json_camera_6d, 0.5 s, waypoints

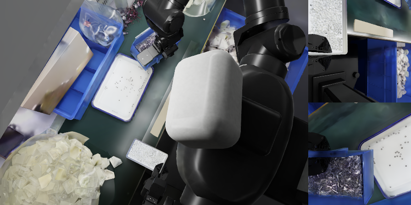R 38 -220 1005, -6 2 100, -61 -80 -2, 7. L 39 275 971, 31 -48 82, 90 43 -8, 2. Camera 1052, 0 -19 -98
{"right": {"position": [0.038, -0.220, 1.005], "rotation": [-0.794, 0.606, -0.059, -0.605, -0.796, -0.024], "gripper": 0.007}, "left": {"position": [0.039, 0.275, 0.971], "rotation": [0.314, -0.763, -0.565, 0.898, 0.431, -0.083], "gripper": 0.002}}

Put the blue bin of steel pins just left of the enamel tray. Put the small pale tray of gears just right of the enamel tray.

{"right": {"position": [0.001, -0.135, 0.989], "rotation": [-0.339, 0.933, -0.121, -0.930, -0.352, -0.103], "gripper": 0.000}, "left": {"position": [0.039, 0.275, 0.971], "rotation": [0.313, -0.763, -0.565, 0.898, 0.432, -0.085], "gripper": 0.000}}
